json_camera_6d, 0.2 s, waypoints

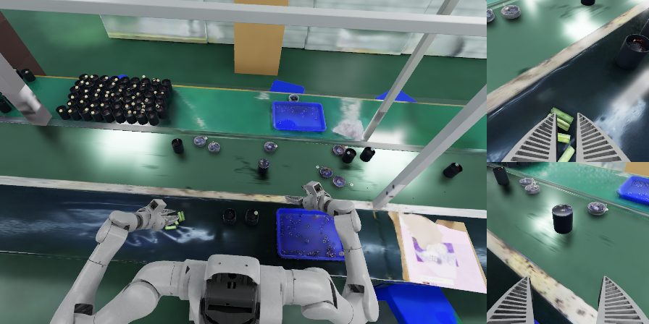R 258 151 1347, -42 -13 90, 84 -44 33, 97. L -321 250 1271, 40 9 91, 72 59 -37, 25. Camera 1301, 2 -55 -83
{"right": {"position": [0.258, 0.151, 1.347], "rotation": [-0.351, -0.888, -0.297, 0.836, -0.440, 0.328], "gripper": 0.097}, "left": {"position": [-0.321, 0.250, 1.271], "rotation": [0.572, -0.802, -0.172, 0.719, 0.591, -0.366], "gripper": 0.025}}

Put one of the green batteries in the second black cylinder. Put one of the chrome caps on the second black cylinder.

{"right": {"position": [0.320, 0.123, 1.369], "rotation": [-0.282, -0.925, -0.255, 0.897, -0.348, 0.271], "gripper": 0.098}, "left": {"position": [-0.381, 0.270, 1.280], "rotation": [0.483, -0.869, -0.111, 0.816, 0.492, -0.303], "gripper": 0.025}}
